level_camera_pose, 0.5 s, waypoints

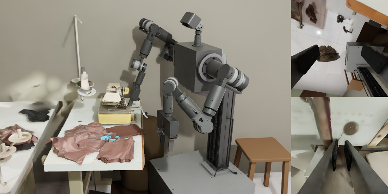R -115 817 2049, -36 93 -3, 8 0 -100, 13. L 105 758 1383, -1 100 -1, -36 1 93, 86. Camera 845, 0 34 94, 100 0 0
R471704762464593497508500400013 L526690596499600499464501593086

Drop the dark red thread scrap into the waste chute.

R469705763467594495514500401012 L526690596499600499464500593086
